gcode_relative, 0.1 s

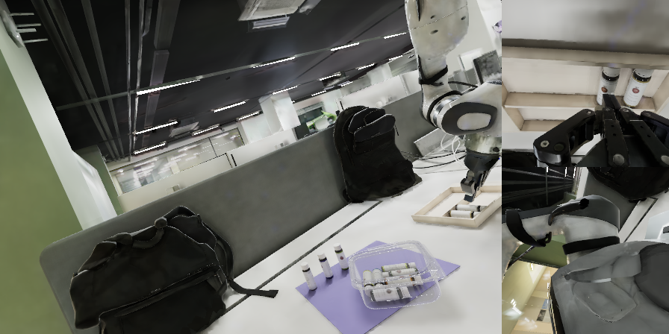R 439 -275 53, 44 -2 -90, 6 100 1, 0. Camera 48 597 431, 89 -46 -5, -44 -81 -37

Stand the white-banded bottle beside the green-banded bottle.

G91 G1 X0.0 Y0.0 Z0.0 A0.0 B0.2 C-0.1 S0.5
